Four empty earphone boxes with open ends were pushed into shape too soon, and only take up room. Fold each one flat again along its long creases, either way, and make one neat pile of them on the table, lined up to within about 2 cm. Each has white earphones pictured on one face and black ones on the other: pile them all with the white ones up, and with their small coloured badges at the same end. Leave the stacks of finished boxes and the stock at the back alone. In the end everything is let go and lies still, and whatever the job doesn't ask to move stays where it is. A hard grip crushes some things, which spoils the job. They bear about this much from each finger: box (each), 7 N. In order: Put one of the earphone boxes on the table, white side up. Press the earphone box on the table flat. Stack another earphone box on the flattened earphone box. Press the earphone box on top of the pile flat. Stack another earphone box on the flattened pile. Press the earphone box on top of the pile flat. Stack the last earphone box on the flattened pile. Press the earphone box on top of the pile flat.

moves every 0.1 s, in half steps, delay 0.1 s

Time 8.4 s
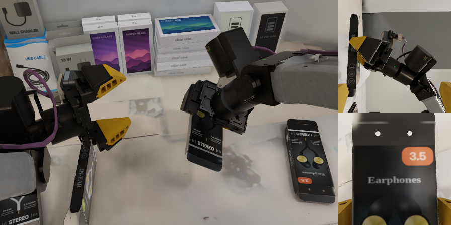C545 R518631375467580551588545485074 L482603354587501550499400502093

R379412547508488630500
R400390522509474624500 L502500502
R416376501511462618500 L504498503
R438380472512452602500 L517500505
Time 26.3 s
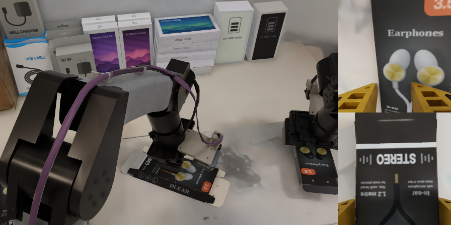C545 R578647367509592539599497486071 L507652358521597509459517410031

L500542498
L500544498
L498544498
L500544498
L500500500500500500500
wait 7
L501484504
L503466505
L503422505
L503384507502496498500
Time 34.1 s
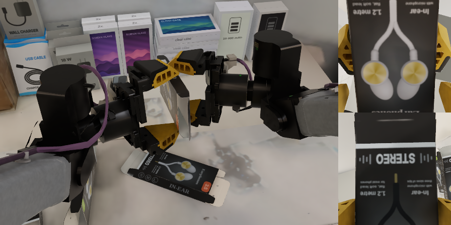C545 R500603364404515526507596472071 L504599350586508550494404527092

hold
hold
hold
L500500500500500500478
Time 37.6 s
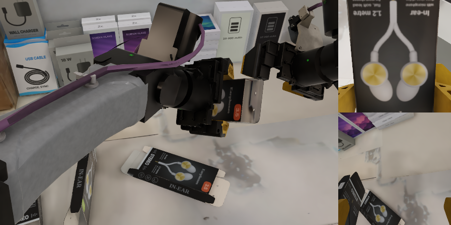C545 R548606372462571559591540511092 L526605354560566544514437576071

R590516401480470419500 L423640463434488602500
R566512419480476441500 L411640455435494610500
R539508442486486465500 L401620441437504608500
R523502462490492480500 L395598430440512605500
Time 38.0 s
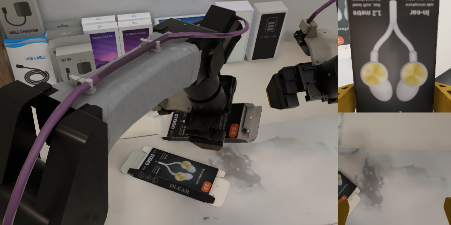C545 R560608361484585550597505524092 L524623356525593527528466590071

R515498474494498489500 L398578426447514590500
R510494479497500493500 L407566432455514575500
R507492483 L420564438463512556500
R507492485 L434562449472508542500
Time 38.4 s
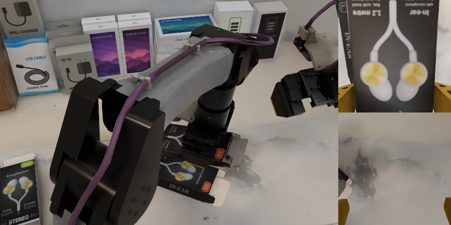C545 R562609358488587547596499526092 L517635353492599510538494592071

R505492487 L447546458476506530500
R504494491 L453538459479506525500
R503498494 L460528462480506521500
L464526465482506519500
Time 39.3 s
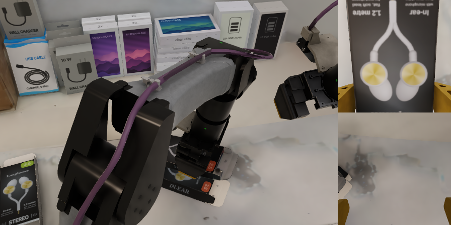C545 R563608356489588547597498526092 L514641351483598506540502592071

L476510475488502512500
L480504478488502510500
L485502483491500506500
L490500490495500505500
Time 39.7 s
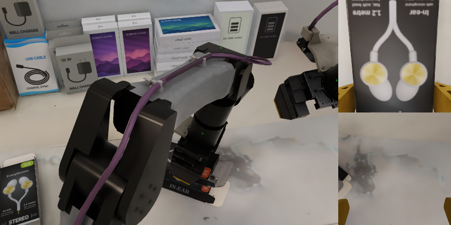C545 R563608356489588547597498526092 L511642348478598501541508591071

L495500495
hold
hold
hold
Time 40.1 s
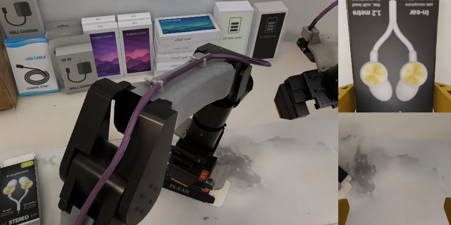C545 R563608356489588547597498526092 L510643347476597500541510590071

hold
L502506500
L502510500
L504518501
L505520505
L511520508505500497500
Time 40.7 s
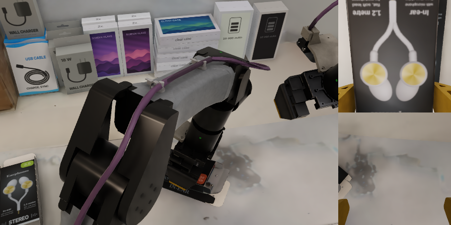C545 R563608356489588547597498526092 L509644345475597497541513590071

L514518515507500493500
L515520517507498493500
L517522517507500493500
L517518517509500494500
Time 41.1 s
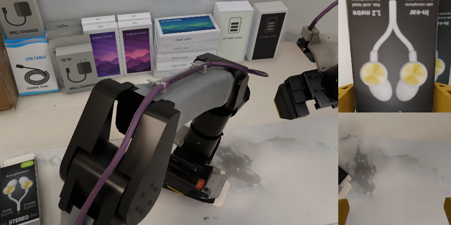C545 R563608356489588547597498526092 L508647344474596496541515590071

L517514517509500494500
L517510517509500494500
L517506517509500494500
L517504515507500493500
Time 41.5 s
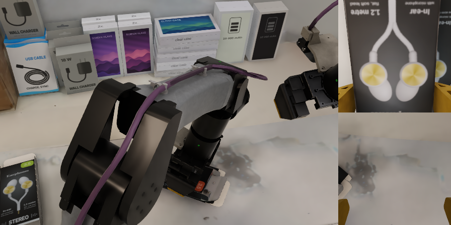C545 R563608356489588547597498526092 L508648344474596496541515590071

L515504515507500493500
L516504513507500493500
L512502510505500495500
L507502503
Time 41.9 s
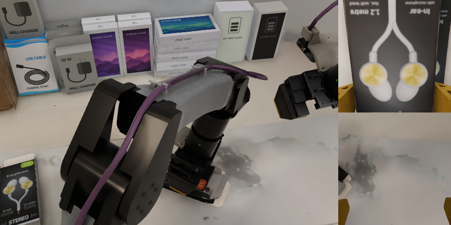C545 R563608356489588547597498526092 L510649346476597499541511590071

L504500501
hold
hold
hold
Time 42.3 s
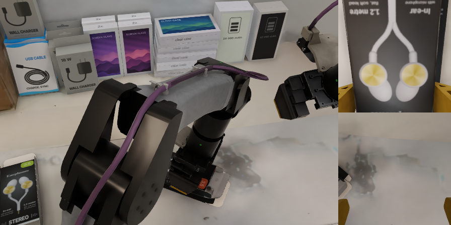C545 R563608356489588547597498526092 L510649347476597500542510590071

L500500498498498500518
L500500498498498500518
L500500498498498500510
hold
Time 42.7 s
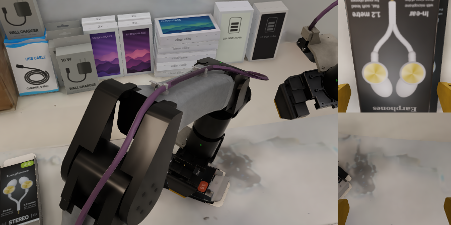C545 R563608356489588547597498526092 L510649347476597500542510590088

hold
hold
L500478500
L499458504
L499448506500500498500
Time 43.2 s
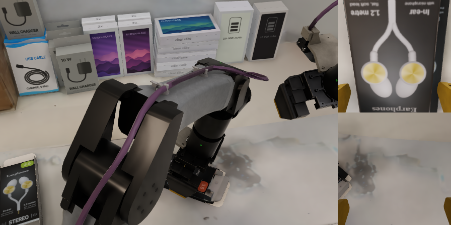C545 R563608356489588547597498526092 L510649347477597499542510590088

L493448503501500496500
L479464512508498481500
L473466527519498463500
L470460539529500455460
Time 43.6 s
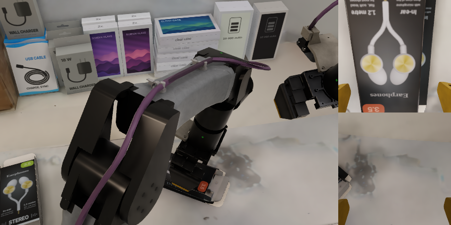C545 R563607357489588547597498526092 L511646347480598500541509591088

L481444558540502450460
L505454558538506460462
L519476542529508473481
L521496528522508482491
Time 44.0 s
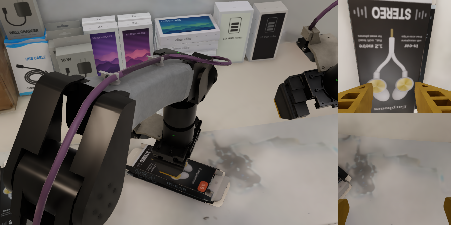C545 R563607357489588547597498526092 L504644350495600507537495593040

L515506519517508487500
L513498519516506489500
L513492519516506491500
L511490516514506490500
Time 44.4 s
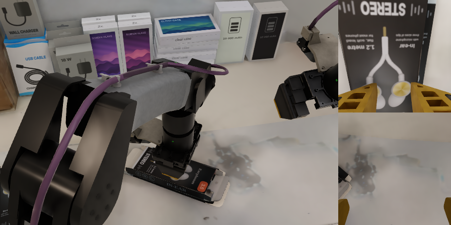C545 R563607357489588547597498526092 L505647351499599510538491592031

L511490516514506492500
L511490516512506492500
L511490516512506492500
L511490516512506492500
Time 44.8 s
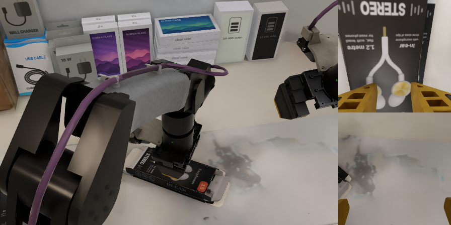C545 R563607357489588547597498526092 L505647351499599511539490592031

L509490516512506492500
L511490516512504492500
L511490516512504492500
L509490516512504492500
L509490516512504492500
L508498514512504492500
L506508509512504492500
L509512518512504492500
L514514525509504494500
L514514525507504495500
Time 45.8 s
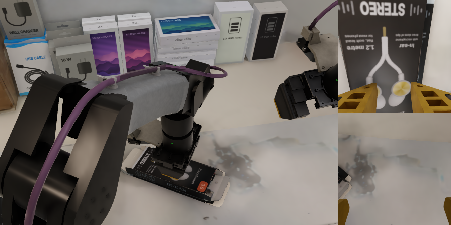C545 R563607357489588547597498526092 L505647351500599513539488591031

L515520527507504495500
L517526532507504495500
L517528532507504495500
L514532523505504495500
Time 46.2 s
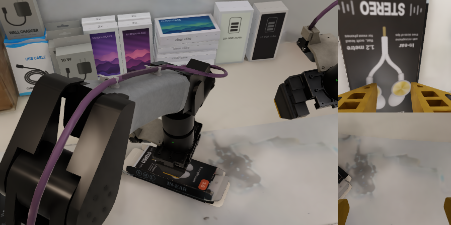C545 R563607357489588547597498526092 L506648353501599515538486591031

L510530514503504496500
L507524507503504496500
L505522505503504496500
L504522503
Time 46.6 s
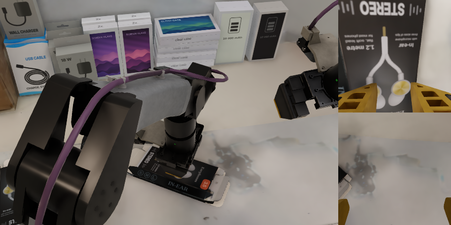C545 R563607357489588547597498526092 L507651355502599516538485591031

L504524503
L504524503
L504522503
L504522503
L504522503
L500500500500500500500
hold
L500498502
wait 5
L501480504
L503462505
L501418506
L497382506
L470378507502508500540
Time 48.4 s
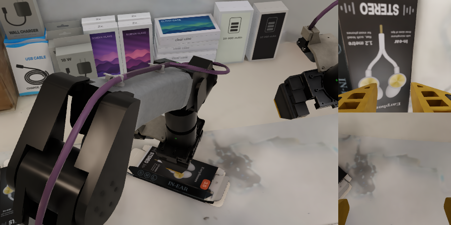C545 R563607357489588547597498526092 L507648356502599515538485591031

L439390501501514504540
L392406498502526509540
L357404506506534509523
L338396506511544508512
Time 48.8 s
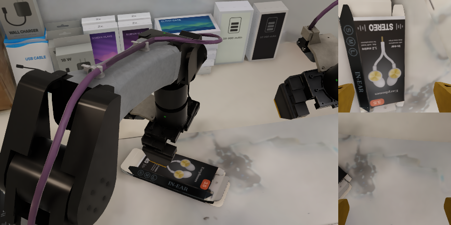C545 R563607357489588547597498526092 L499635358500599513543488589086

L334398498512550510500
L339414482512558512500
L345428469510562514500
L346458455507564518500
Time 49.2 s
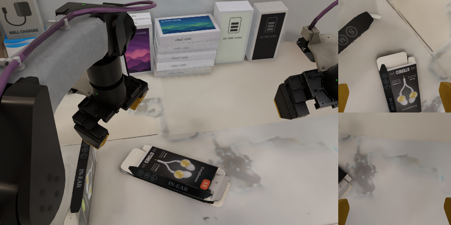C545 R563607357489588547597498526092 L471624360498599517558487581092

L347482447507564518500
L353506438509566520500
L358516443514568521500
L373526450519566520500
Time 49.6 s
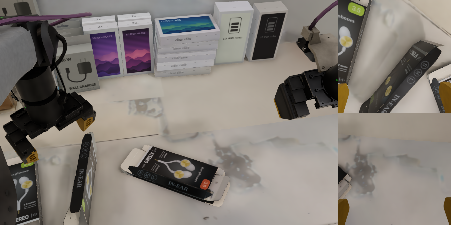C545 R563607357489588547597498526092 L448626350496599512573495568092

L385532460523564520500
L415538478525556519500
L436538492525546519500
L463520515526534515500
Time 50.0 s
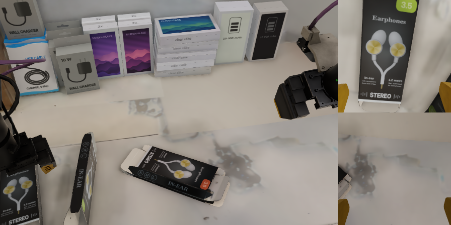C545 R563607357489588547597498526092 L429638334494599510588500547092

L476502530528524513500
L481482537528516511500
L484476532525510509500
L485472526521506508500
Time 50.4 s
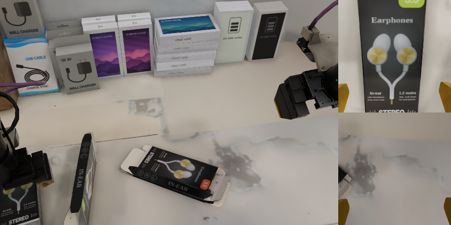C545 R563607357489588547597498526092 L427644334493599513593502537092

L488472522519504506500
L488472520519504506500
L488472518519504506500
L491476517515504505500
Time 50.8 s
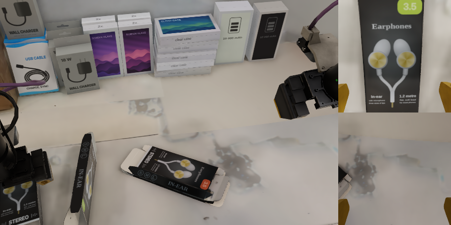C545 R563607357489588547597498526092 L426643335492598516593501536092

L494484511511502504500
L497494507
hold
hold
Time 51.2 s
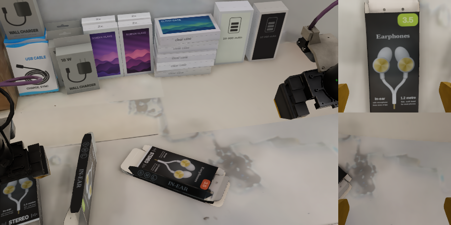C545 R563607357489588547597498526092 L425640337490597522594501535092

hold
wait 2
L501512492
L504524489498500500500
L504536489
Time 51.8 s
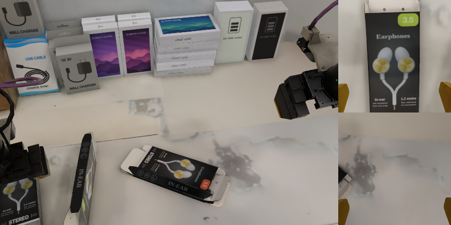C545 R563607357489588547597498526092 L425641337490597522594501535092

L501538494
L500534500
L497524504
L497522506
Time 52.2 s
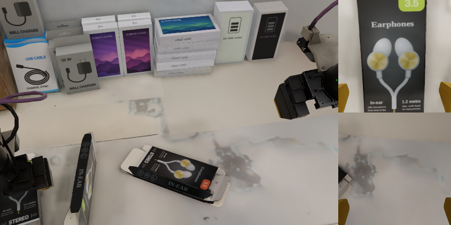C545 R563607357489588547597498526093 L426646334491597522594501535092

L497524506
L500528502
L500530500
L500532498
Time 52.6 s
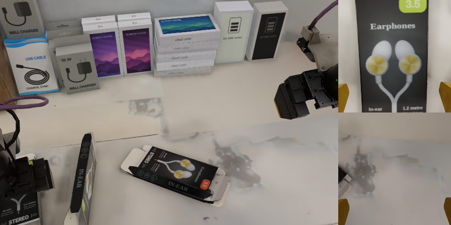C545 R563607357489588547597498526093 L426648335490597524594501535092

L500528498
L500528498494500497500
L500526500494500497500
L500524498494500497500
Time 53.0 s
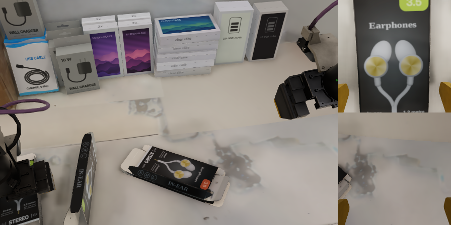C545 R563607357489588547597498526093 L426649335490596525594501535092

L503524496493500497500
L503524496493500497500
L503524496493500497500
L503524496493500497500
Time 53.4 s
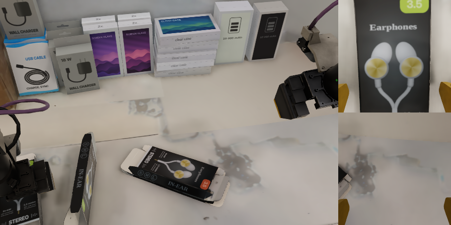C545 R563607357489588547597498526093 L426649335490596525594501535092

L503520496494500499500
L500510498
hold
hold
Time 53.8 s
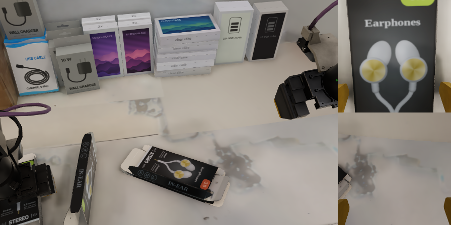C545 R563607357489588547597498526093 L426652334491597522594501535092

hold
hold
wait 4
L500498500498500500478
L500496500498500500478
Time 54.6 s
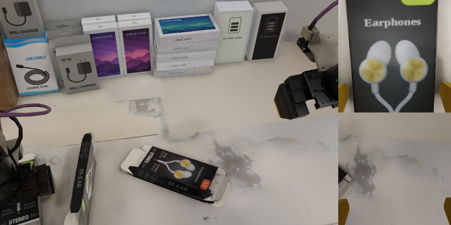C545 R563607357489588547597498526093 L426652334491597522594501535087

L500494500500500500488
L498490502
L498478502
L499466504
L499454506
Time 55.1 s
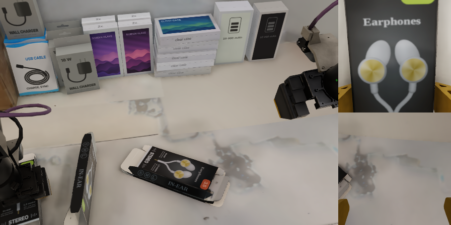C545 R563607357489588547597498526093 L426652334491597522594501535071

L497444507
L497450506
L500460500
L500466498
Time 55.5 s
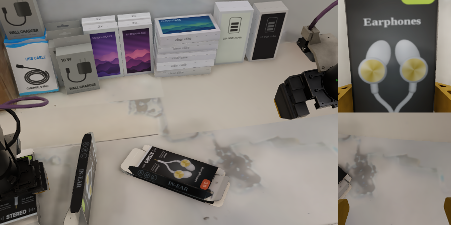C545 R563607357489588547597498526093 L426650335491597522594501535071

L500466500
L499466504
L499466504
L497468506
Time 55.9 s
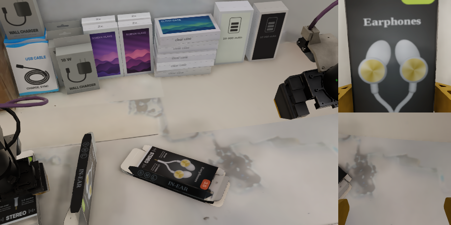C545 R563607357489588547597498526093 L426649335492598520594501535071

L498478502
L500490500
hold
hold
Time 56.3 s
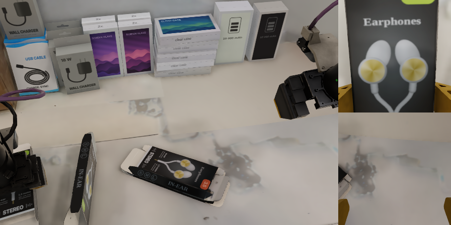C545 R563607357489588547597498526093 L426645335491597523594501535071

hold
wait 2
L497488504
L497474506
L498436510500502500500
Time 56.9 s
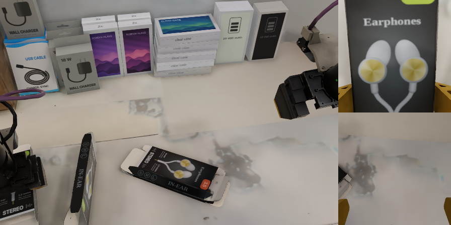C545 R563607357489588547597498526093 L426644335491597522594501535071

L502406511500506500500
L518382522498524500500
L535374529496540499500
L568392547492570501500
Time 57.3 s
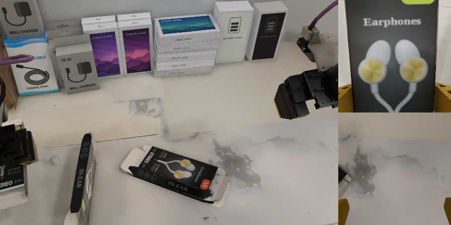C545 R563607357489588547597498526093 L424628341489596527595502531071

L590420562486590497500
L610456565482606497500
L619474563480614498500
L627480550484616499500
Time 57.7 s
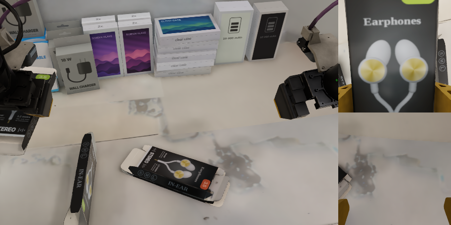C545 R563607357489588547597498526093 L436608356497594533599507489071

L632478543488618498500
L634504525486616497500
L632530510482612497500
L632572488477610494500
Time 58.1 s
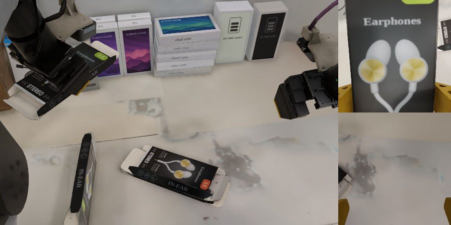C545 R563607357489588547597498526093 L455600366511595531577511438071

L630596479473608491500
L634616468472610489500
L638630459470614486500
L639636444468614484500
